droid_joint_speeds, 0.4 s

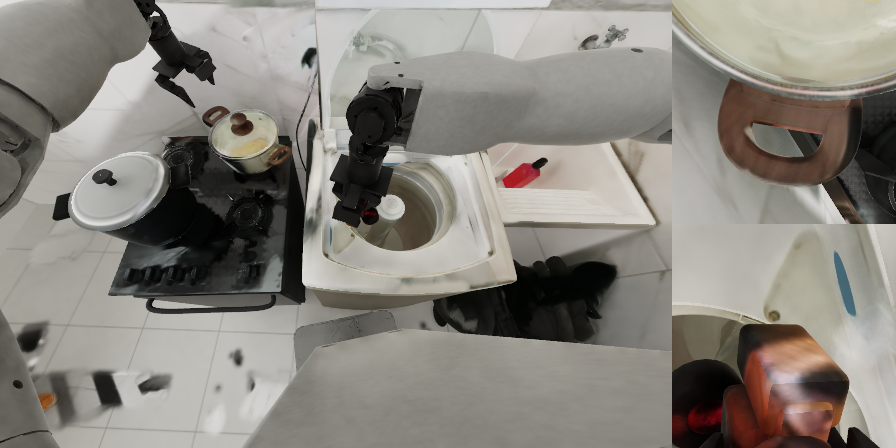R joints -91 -44 94 124 -6 -19 85, 395 -43 154, -9 5 -99, 50 87 0, 45. L joints 91 35 -93 -48 1 -26 81, 813 305 162, 9 -9 -99, -77 63 -13, 88. Torso joints -357. Base. Head -12 66. Camera 173 45 555, 41 -8 -91, -18 -98 1

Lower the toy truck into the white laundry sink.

[0.00, -0.32, -0.01, 0.06, -0.04, -0.02, 0.00, 0.61, -0.03, -0.03, 0.02, 0.06, -0.25, -0.16, -0.12, 0.01, 0.000, 0.000, 0.000, 0.000, 0.00, 0.00]
